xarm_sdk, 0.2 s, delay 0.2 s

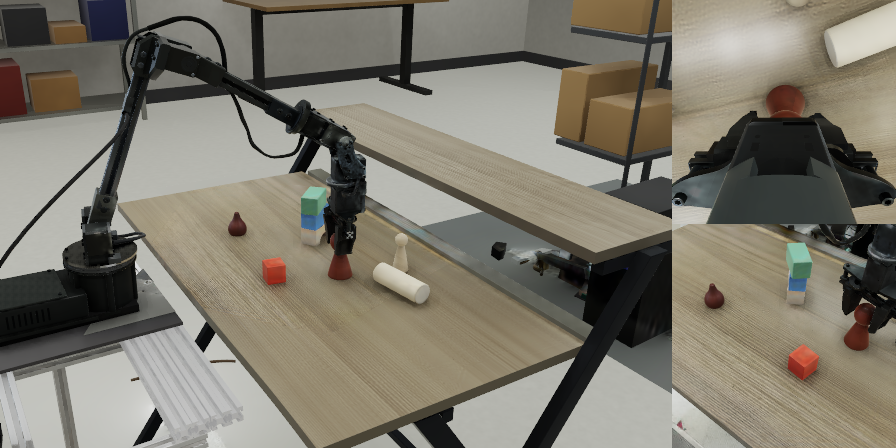R 335 -74 57, -1 0 -100, -23 -97 0, 37. Camera -170 -907 498, 47 79 -39, 86 -51 1
arm.set_servo_cartesian([335.4, -74.3, 56.6, -180.0, 0.4, -13.3])
arm.set_gripper_position(621)

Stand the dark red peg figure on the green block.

arm.set_servo_cartesian([340.7, -77.0, 74.7, -180.3, -1.9, -12.8])
arm.set_gripper_position(0)
